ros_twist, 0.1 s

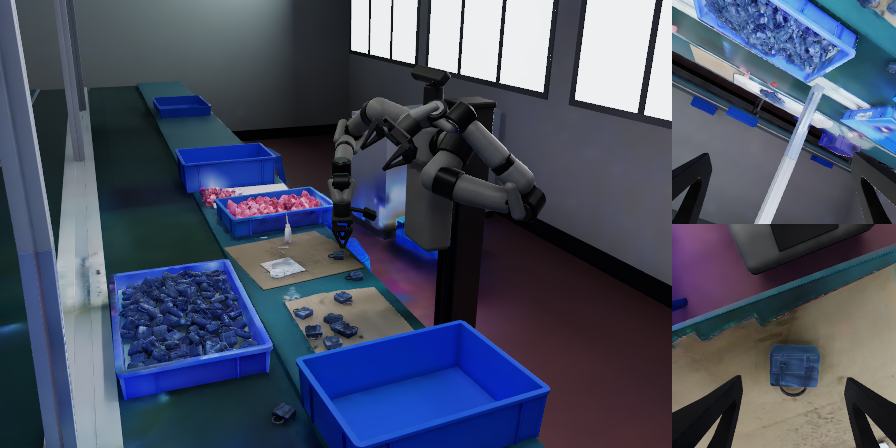R 241 -86 63, -3 0 -100, 34 94 -1, 66. L 278 254 426, 79 0 -61, -31 86 -41, 89. Camera 898 1707 817, -31 -89 -34, -94 33 0

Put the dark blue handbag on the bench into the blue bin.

right_twist: {linear: {x: 0.000, y: 0.000, z: 0.000}, angular: {x: 0.01, y: -0.04, z: -0.01}}
right_gripper: {position: 0.066}
left_twist: {linear: {x: 0.000, y: 0.000, z: 0.000}, angular: {x: 0.00, y: 0.00, z: 0.00}}
left_gripper: {position: 0.089}
